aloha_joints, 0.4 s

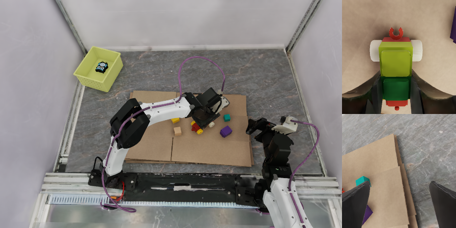R joints 2 34 7 13 3 23, 275 -288 117, 97 -1 -24, -10 -92 -38, 85. L joints -51 118 89 -35 0 0, 289 -56 51, 27 -34 -90, -78 -63 0, 32. Camera -166 -6 977, 46 10 -88, 13 -99 -4
[-0.899, 2.055, 1.547, -0.604, -0.007, -0.005, 0.37, 0.037, 0.599, 0.119, 0.235, 0.045, 0.407, 1.00]

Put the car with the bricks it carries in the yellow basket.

[-0.864, 1.961, 1.674, -0.789, -0.008, -0.044, 0.00, 0.037, 0.599, 0.119, 0.235, 0.045, 0.407, 1.00]
